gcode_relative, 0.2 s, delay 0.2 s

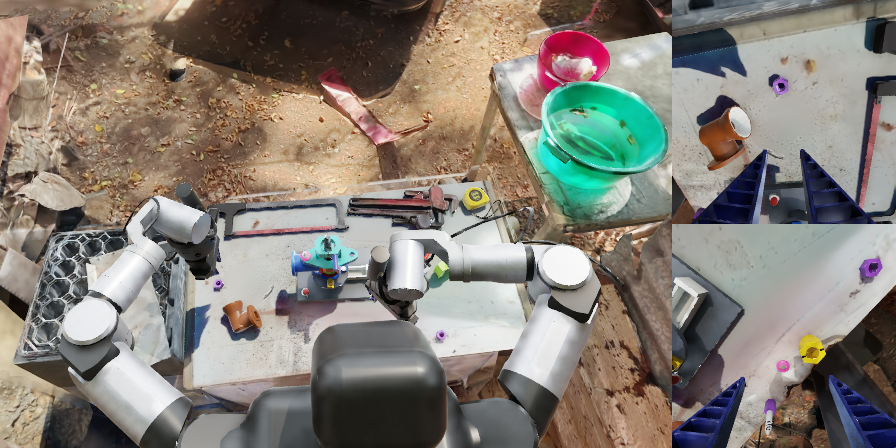R 290 -110 154, 0 -1 -100, -76 -65 0, 77. L 439 318 144, 1 1 -100, 100 -9 1, 32. Camera 18 17 1204, 44 -1 -90, -6 -100 -2

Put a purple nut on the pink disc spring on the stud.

T1 G91 G1 X0.0 Y0.0 Z0.0 A0.0 B0.0 C0.0 S76.8
T2 G91 G1 X1.4 Y7.8 Z-19.3 A-0.4 B-0.2 C0.6 S31.9
